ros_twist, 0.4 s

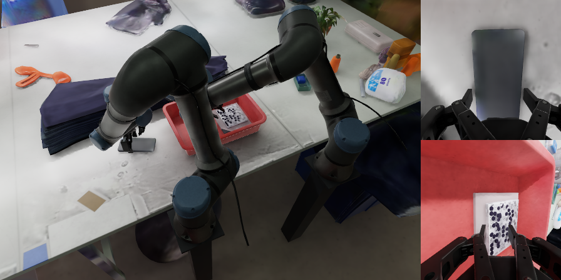R 439 11 51, 2 -69 -72, 2 -72 69, 41. L 454 430 6, 0 0 -100, -91 41 0, 86. Camera -375 392 964, 58 -24 -78, -39 -92 -1

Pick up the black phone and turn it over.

right_twist: {linear: {x: -0.001, y: 0.000, z: 0.001}, angular: {x: 0.00, y: 0.00, z: 0.00}}
right_gripper: {position: 0.040}
left_twist: {linear: {x: 0.000, y: 0.000, z: 0.003}, angular: {x: 0.00, y: 0.00, z: 0.00}}
left_gripper: {position: 0.036}
